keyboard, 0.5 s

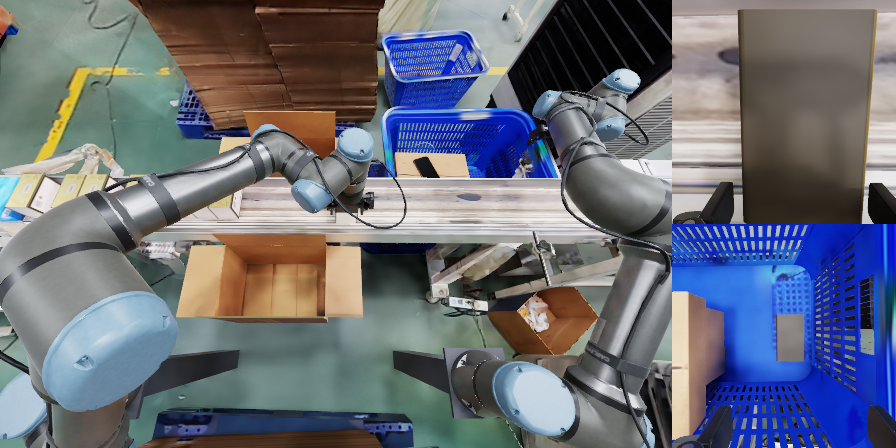R 791 829 689, 0 99 13, 100 0 0, 88. L 40 750 359, -1 100 0, 100 1 0, 87. Camera 816, 1 92 39, 100 -1 0

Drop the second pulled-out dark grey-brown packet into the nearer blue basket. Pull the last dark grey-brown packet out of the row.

L> r25
